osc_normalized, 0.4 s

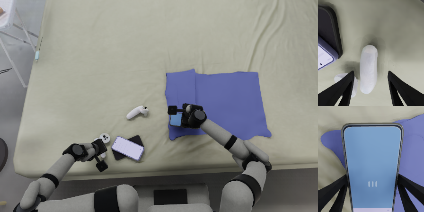R 469 -89 67, 2 17 -98, 98 -17 -1, 77. L 337 360 39, 22 -3 -98, -48 87 -13, 54. Camera 46 46 1167, 42 0 -91, -4 -100 -2

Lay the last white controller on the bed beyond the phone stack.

[0.000, 0.000, 0.000, 0.000, 0.000, 0.000, -0.36, 0.000, 0.000, -0.083, 0.000, 0.000, 0.000, -0.23]
